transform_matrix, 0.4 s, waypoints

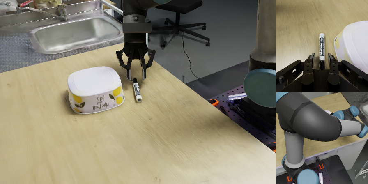R 364 -273 44, 27 51 -82, 92 -38 6, 35. Camera 716 373 491, -40 -72 -57, -87 50 -3
matrix: 0.280 0.922 0.267 0.364 0.773 -0.382 0.506 -0.273 0.569 0.065 -0.820 0.044; gripper: 0.035

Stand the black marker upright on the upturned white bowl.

matrix: 0.276 0.924 0.264 0.371 0.775 -0.376 0.508 -0.258 0.569 0.064 -0.820 0.023; gripper: 0.000
